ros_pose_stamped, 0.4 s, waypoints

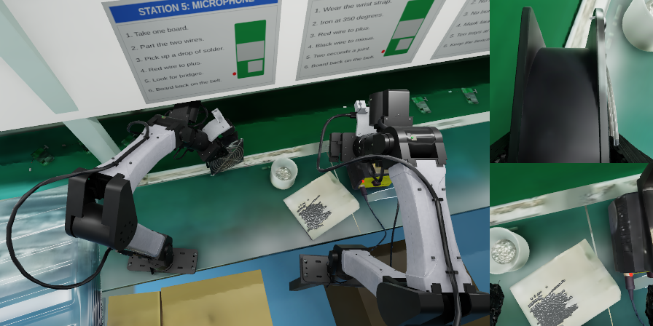R 261 -240 251, 49 2 -87, 3 -100 0, 94. L 322 103 124, 27 -54 -79, -83 -55 10, 41. Camera -102 6 824, 47 3 -88, 6 -100 0
right_pose: {position: {x: 0.2613, y: -0.2404, z: 0.2510}, orientation: {x: -0.967, y: -0.015, z: -0.253, w: 0.006}}
right_gripper: {position: 0.0940}
left_pose: {position: {x: 0.3218, y: 0.1033, z: 0.1237}, orientation: {x: 0.842, y: -0.433, z: 0.258, w: 0.190}}
left_gripper: {position: 0.0410}

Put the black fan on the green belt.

right_pose: {position: {x: 0.2586, y: -0.1995, z: 0.2102}, orientation: {x: -0.951, y: 0.026, z: -0.306, w: -0.010}}
left_pose: {position: {x: 0.3808, y: 0.1273, z: 0.1189}, orientation: {x: 0.893, y: -0.310, z: 0.304, w: 0.118}}
left_gripper: {position: 0.0337}
